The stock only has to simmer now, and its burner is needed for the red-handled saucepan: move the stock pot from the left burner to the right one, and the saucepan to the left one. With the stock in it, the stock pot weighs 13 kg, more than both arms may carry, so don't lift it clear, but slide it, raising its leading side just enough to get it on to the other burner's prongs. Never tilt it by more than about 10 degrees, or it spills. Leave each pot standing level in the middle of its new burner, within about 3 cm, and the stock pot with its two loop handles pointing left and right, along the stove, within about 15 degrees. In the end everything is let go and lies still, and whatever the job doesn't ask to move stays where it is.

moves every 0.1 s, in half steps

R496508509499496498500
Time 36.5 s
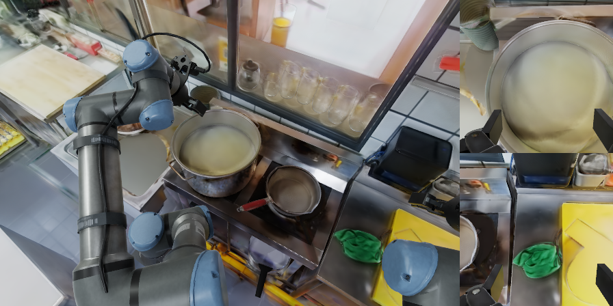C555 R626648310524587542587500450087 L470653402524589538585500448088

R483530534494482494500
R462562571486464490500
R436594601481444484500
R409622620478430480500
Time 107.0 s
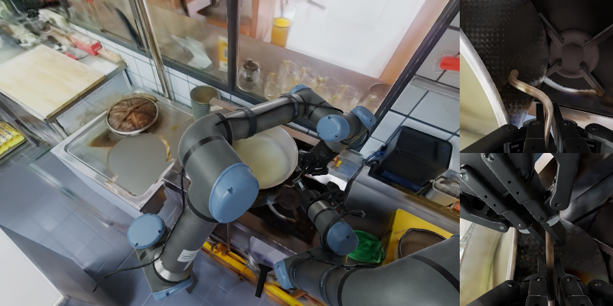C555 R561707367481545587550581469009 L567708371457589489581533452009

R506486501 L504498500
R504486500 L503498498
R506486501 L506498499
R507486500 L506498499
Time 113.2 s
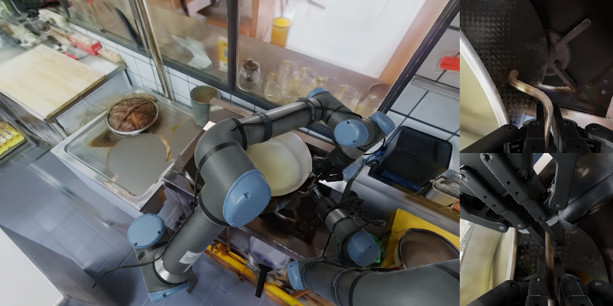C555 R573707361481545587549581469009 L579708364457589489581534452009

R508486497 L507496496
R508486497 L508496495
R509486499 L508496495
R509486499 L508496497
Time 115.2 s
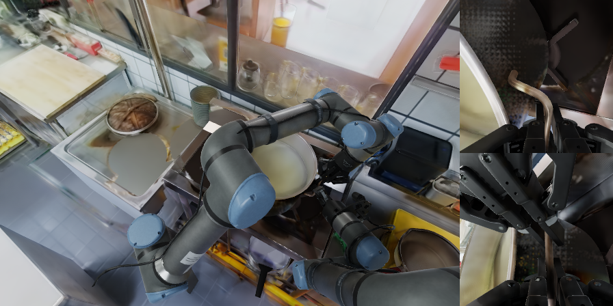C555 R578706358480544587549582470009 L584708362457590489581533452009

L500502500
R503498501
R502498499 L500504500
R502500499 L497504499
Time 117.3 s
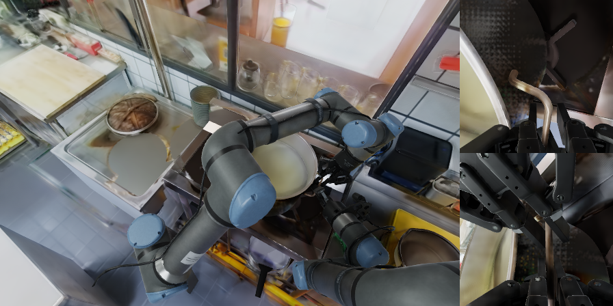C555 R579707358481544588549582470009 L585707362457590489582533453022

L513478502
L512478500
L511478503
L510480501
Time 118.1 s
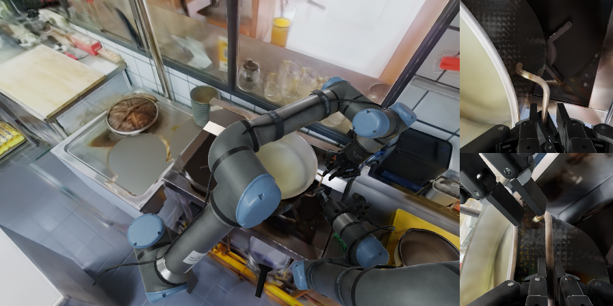C555 R579707358481544588549582470009 L589698363457590488582533453021

L495474496
L492470495
L491468496
L493476497
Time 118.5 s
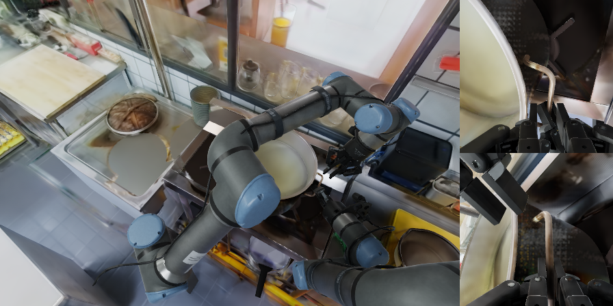C555 R579707358481544588549582470009 L588693362457589488582533453021

L491478496
L488476496
L483468496
L483468496
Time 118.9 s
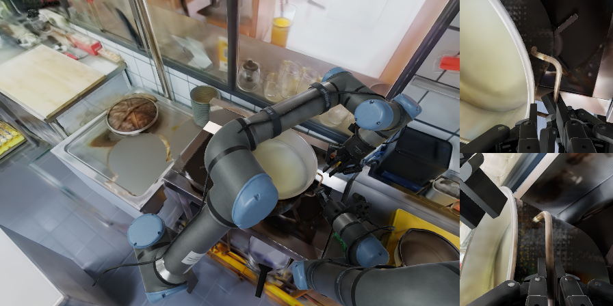C555 R579707358481544588549582470009 L586689362457589488582533453021

L483468496
L483468496
L487478498
L493490500
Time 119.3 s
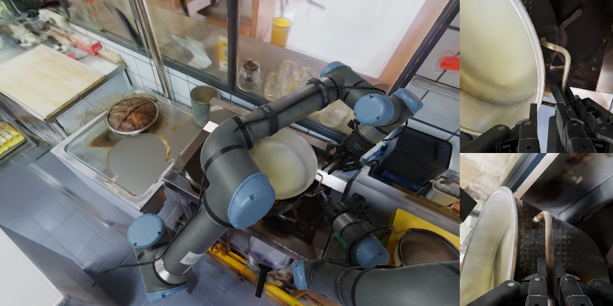C555 R579707358481544588549582470009 L583684361457590488582533453021

hold
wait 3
L495496508
L485492528499498498500
L466482559500492496500
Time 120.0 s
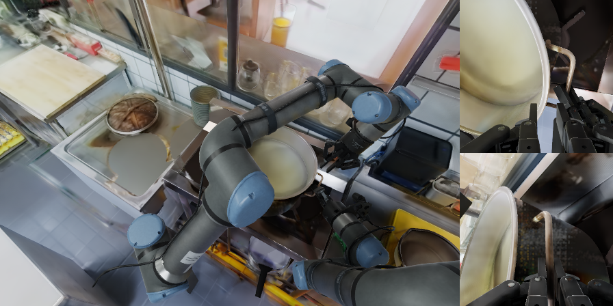C555 R579707358481544588549582470009 L581683364458590488582532453021

L445474590499486494500
L425466617499482491500
L401462637498480489500
L376456650499476487500
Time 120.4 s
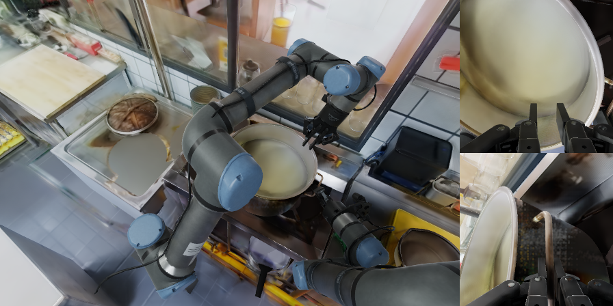C555 R579707358481544588549582470009 L567677386465592483589527463021

L351452654499474487500
L327450654500472486500
L306448646502470485500
L286450633504468483500
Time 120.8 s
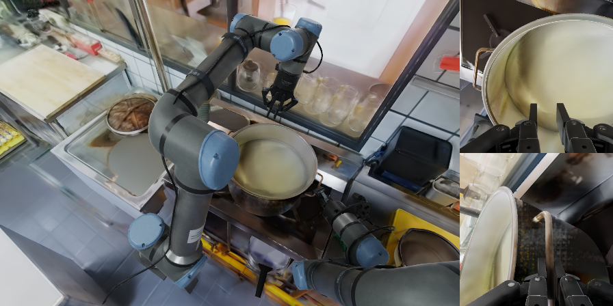C555 R579707358481544588549582470009 L539669411475594478595520477021

L270452614507466484500
L259454593509466485500
L255458567510466486500
L255462541510466486500
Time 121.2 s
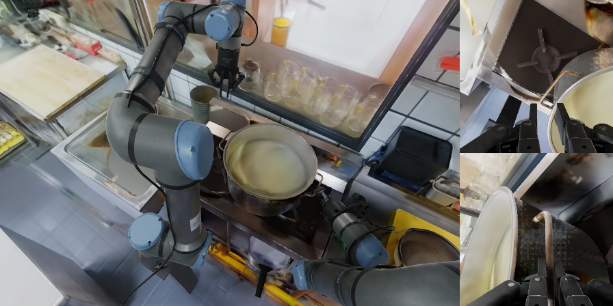C555 R579707358481544588549582470009 L496660429489597479599511499021

L261468517513466490500
L270472497514466492500
L285478476515468493500
L303482460513470494500
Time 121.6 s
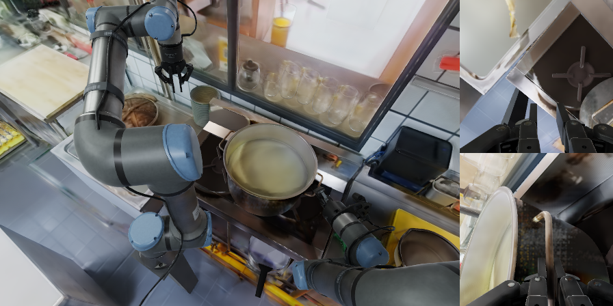C555 R579707358481544588549582470009 L448654429499599487597504524021

L324486447514472496500
L345490443513474499500
L366494440513476502500
L389498442510480501500
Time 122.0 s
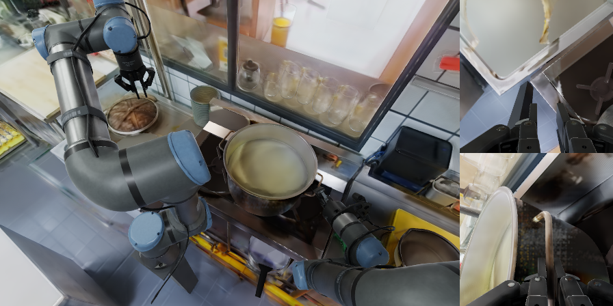C555 R579707358481544588549582470009 L420653418501600496592501539021

L410500445508482502500
L430500456506486501500
L451500467506490501500
L471502480503494501500
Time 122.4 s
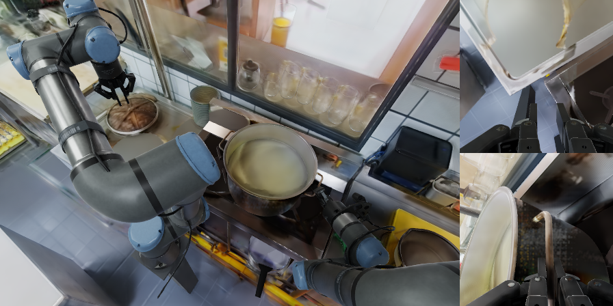C555 R579707358481544588549582470009 L408652411500600499589500547021

L489502490
hold
hold
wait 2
L486498508
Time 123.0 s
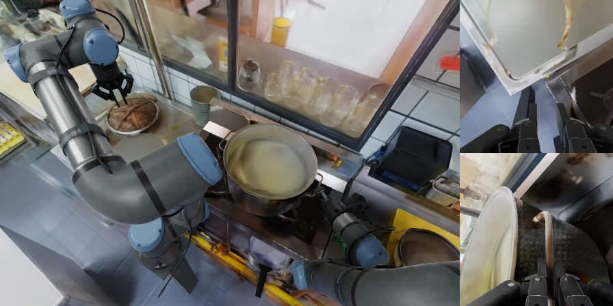C555 R579707358481544588549582470009 L407653410500600500588500548021

L449494532500494500500
L393486562500488500500
L333488587500480500500
L284496599500478500500
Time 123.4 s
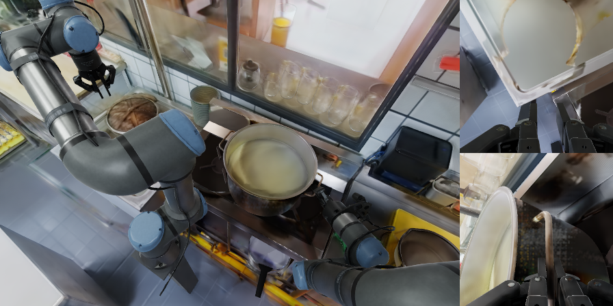C555 R579707358481544588549582470009 L385651421500600500584500555021

L245514594500476500500
L223534577500474500500
L218554555500474500500
L233568532500476500500
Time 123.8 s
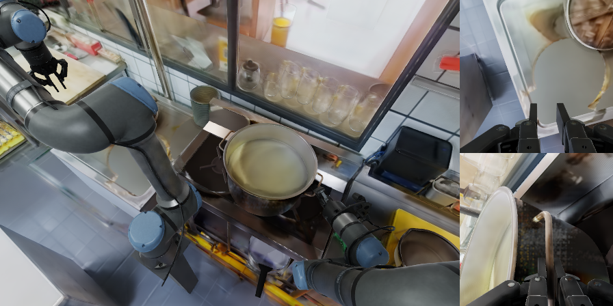C555 R579707358481544588549582470009 L336657434500600500573500568021

L264572510500478500500
L316564496500482500500
L383544493500490500500
L448522497
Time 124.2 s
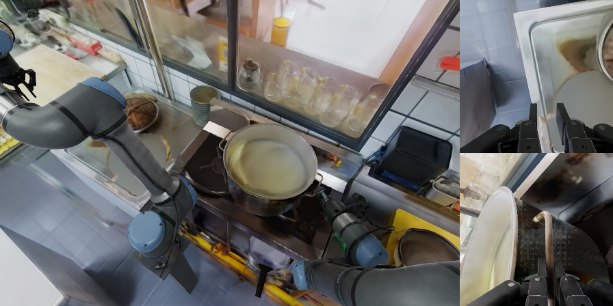C555 R579707358481544588549582470009 L305667434500600500566500575021

L486506500
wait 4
R502498499
hold
R504500500
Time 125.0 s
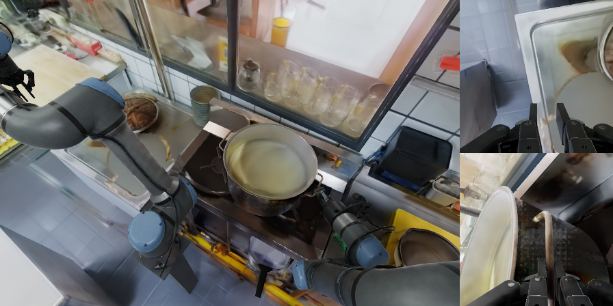C555 R579707358480544588549582470009 L305668434500600500567500575021

R504500500
R507500500
R509500499
R511500498
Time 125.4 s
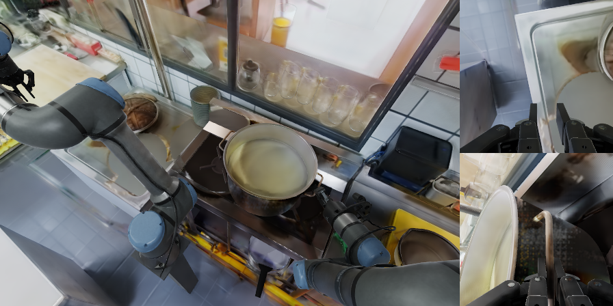C555 R579707358480543588549582471009 L305668434500600500567500575021

R512500497
R514500496
R514500496
R500500500500500500490
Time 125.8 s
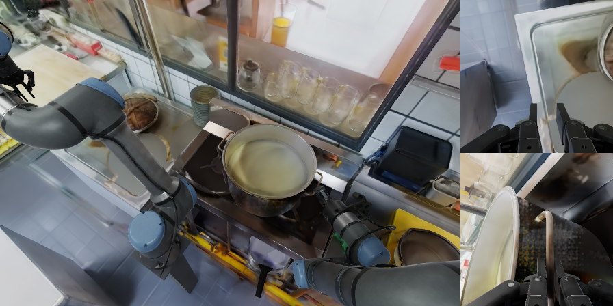C555 R577705359479542588549583473009 L305668434500600500567500575021

R500500500500500500490
R511508491
R506512494
R497512499
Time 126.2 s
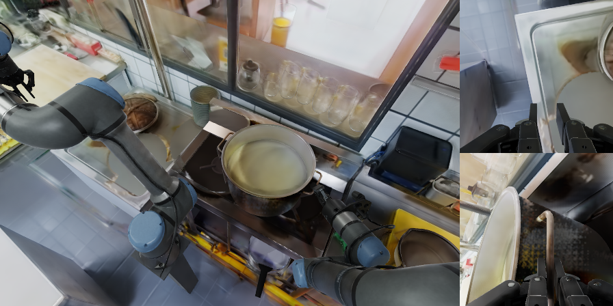C555 R576704359477541588549583474009 L305668434500600500567500575021

R485508509
R487512510
R477510509
R474508511
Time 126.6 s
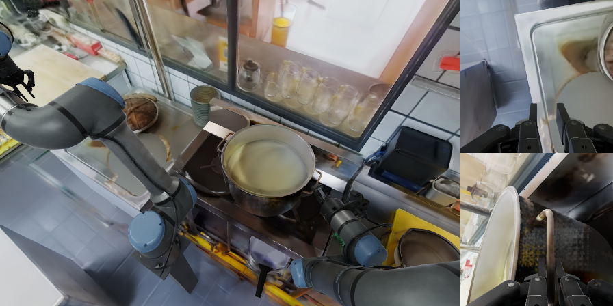C555 R576704360479541589549583473009 L305668434500600500567500575021

R464508518
R466506514
R462506521
R456506520
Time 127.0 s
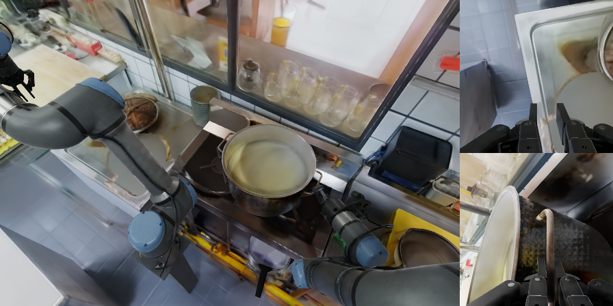C555 R576704359478541588549583473009 L305668434500600500567500575021

R441508534
R449506527
R441506534
R445508536
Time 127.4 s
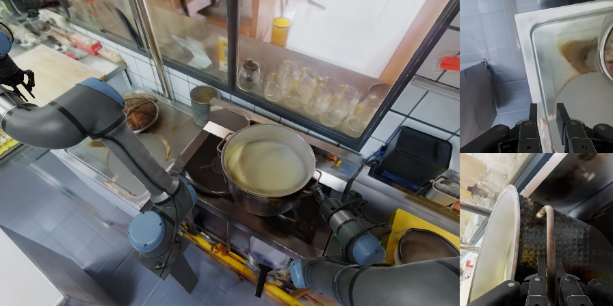C555 R575704360479541589549583473009 L305668434500600500567500575021

R450506526497500499522
R500500500500500500522
R500500500500500500522
R494498509500502500513
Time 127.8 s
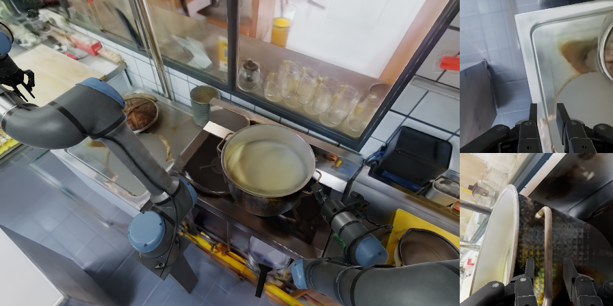C555 R576704359478541589548584474031 L305668434500600500567500575021

R502496503
hold
hold
hold
hold
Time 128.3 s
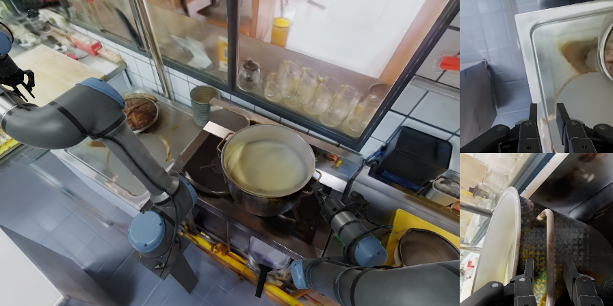C555 R576704359478540589548584474031 L305668434500600500567500575021

R500500500500500500468
R500500500500500500468
R500500500500500500469
R500500500500500500484
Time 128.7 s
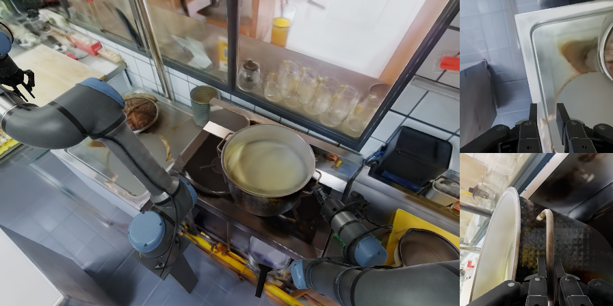C555 R576704359479541589548584473009 L305668434500600500567500575021

R500500500500500500490
R502502499500500500490
R502502499500500500490
R502504499
R503504498
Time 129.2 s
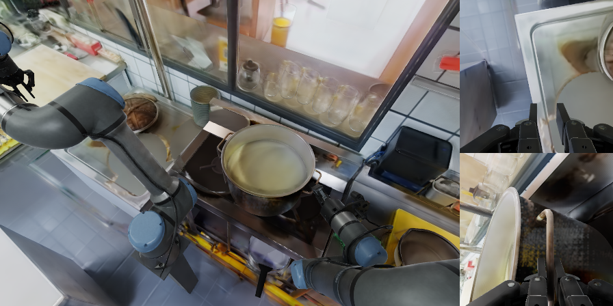C555 R576704359478540589548584474009 L305668434500600500567500575021

R504506500
R504508500
R506508499
R506508499
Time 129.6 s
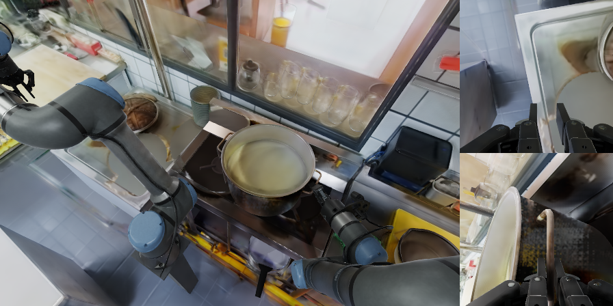C555 R576704359478539589548584475009 L305668434500600500567500575021

R506510499
R508510497
R510512496
R511514495
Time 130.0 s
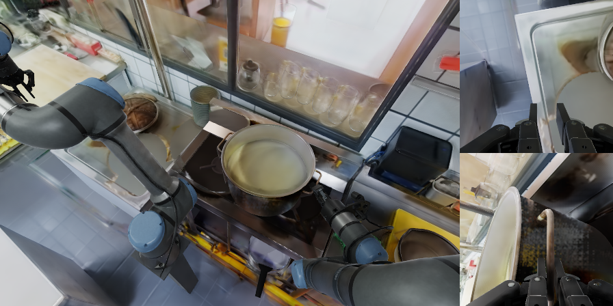C555 R576704359478539589548584475009 L305668434500600500567500575021

R511514495
R511514495
R511514495496500498490
R513514494
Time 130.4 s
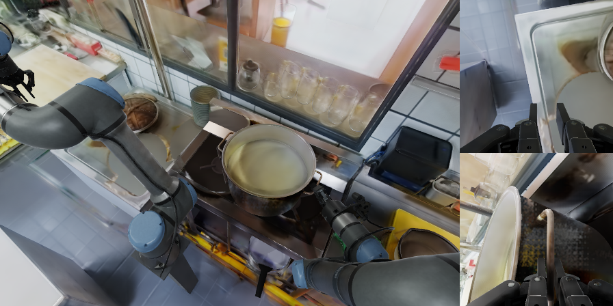C555 R577705359477539589548584475009 L305668434500600500567500575021

R511514495
R510512496
R510512496
R510514496
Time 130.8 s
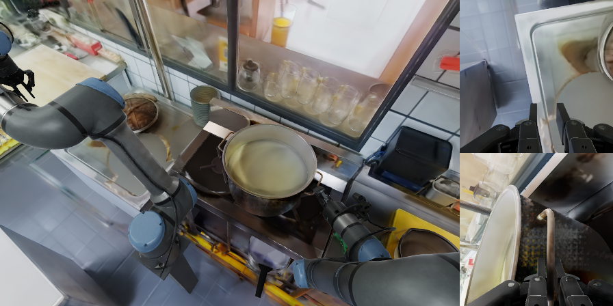C555 R577705358477540589548584475010 L305668434500600500567500575021

R510514496496502498490
R510514496
R511514495496502498490
R511514495
